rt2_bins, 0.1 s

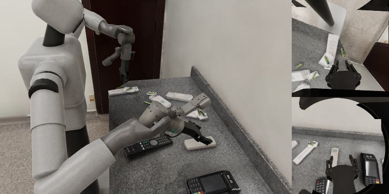R 521 -312 116, 81 10 -58, 13 -99 1, 70. L 280 274 51, -13 -5 -99, -36 93 0, 27. Camera 190 -812 666, 17 81 -56, 98 -20 1

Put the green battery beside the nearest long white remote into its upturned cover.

0 128 128 128 128 128 128 9 128 128 128 128 128 128 155
